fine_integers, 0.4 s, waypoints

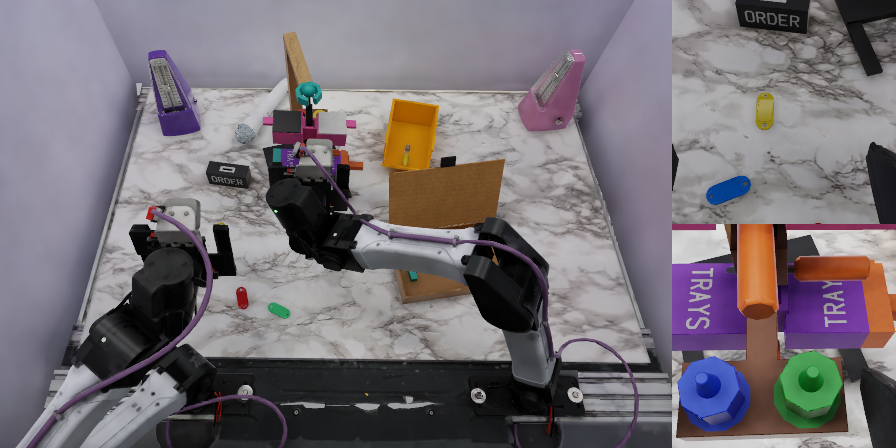R 363 98 179, 98 0 -21, 0 -100 -3, 84. L 204 277 235, 97 3 -25, 3 -100 -1, 83. Camera -175 60 936, 50 -1 -87, 0 -100 1
36268,9833,17941,-24233,342,-19664,8354,20372,27657,23546,-24620,-201,-19065,8339

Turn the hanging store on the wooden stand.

36405,10127,17069,-24384,-42,-19559,8417,20372,27657,23537,-24625,-193,-19048,8420
